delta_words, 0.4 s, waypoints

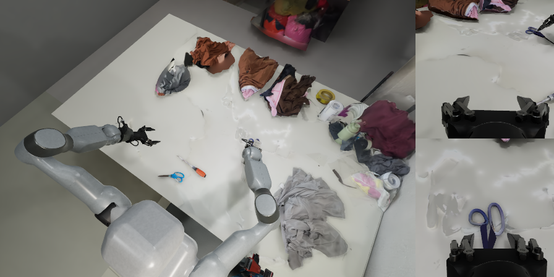R 308 1322 571, 22 83 52, 92 0 -39, 63. L -304 1147 571, 65 67 35, 47 0 -88, 88. Camera 1367, 0 90 43, 100 0 0

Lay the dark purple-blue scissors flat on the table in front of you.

R down 10 near 2 tipaway 0 open 1 L right 0 tipaway 0 open 1
